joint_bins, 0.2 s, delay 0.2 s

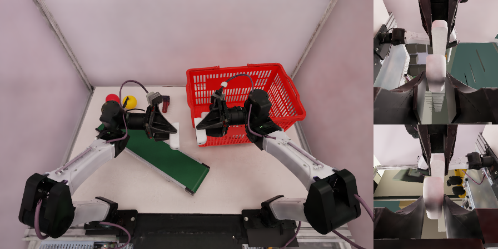R joints 21 75 53 22 -73 90, 209 -38 340, -7 100 -1, -1 -1 -100, 27. L joints -21 74 46 40 73 -101, 207 44 332, -2 -100 1, -1 1 100, 28. Camera -140 -8 872, 56 2 -83, 0 -100 -2

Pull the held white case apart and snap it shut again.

131 129 129 128 130 128 0 126 130 129 128 126 127 0
